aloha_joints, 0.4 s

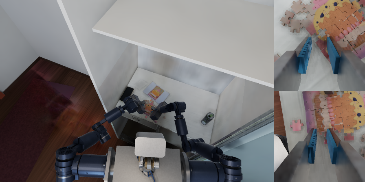R joints -64 105 81 -77 12 87 -42, 478 -49 29, 21 42 -88, 84 -54 -6, 15. L joints -126 -108 141 -58 -19 66 9, 541 22 19, 27 -40 -88, -87 -49 -4, 22. Camera -83 37 1326, 51 3 -86, 5 -100 -1
[-2.207, -1.892, 2.465, -1.016, -0.335, 1.150, 0.152, 0.24, -1.119, 1.831, 1.420, -1.347, 0.207, 1.522, -0.731, 0.16]

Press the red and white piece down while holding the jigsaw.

[-2.207, -1.892, 2.465, -1.016, -0.335, 1.150, 0.152, 0.23, -1.126, 1.831, 1.419, -1.340, 0.209, 1.505, -0.731, 0.17]
